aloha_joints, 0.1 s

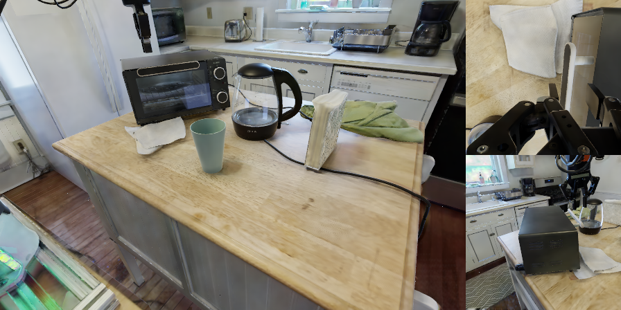R joints -4 5 16 -108 -7 107 48, 553 96 268, -6 -10 -99, 54 83 -12, 36. Camera 18 -556 391, 70 46 -55, 53 -85 -4
[-0.065, 0.096, 0.284, -1.879, -0.119, 1.875, 0.842, 0.41]

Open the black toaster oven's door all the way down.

[-0.057, 0.139, 0.286, -1.816, -0.139, 1.829, 0.891, 0.41]
